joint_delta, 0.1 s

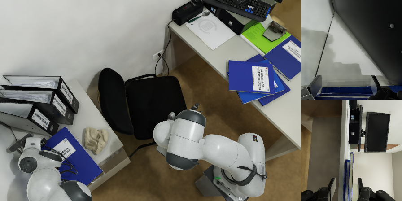R joints 44 48 -16 -137 -72 103 89, 383 -422 33, 27 -96 -1, 2 0 100, 44. L joints 12 47 -5 -104 -28 183 33, 748 456 24, 54 6 -84, 10 -99 -1, 89. Camera 137 105 1358, 31 -23 -92, -60 -80 0

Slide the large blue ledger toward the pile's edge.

R547481518479470478528520 L522492477465501516512501
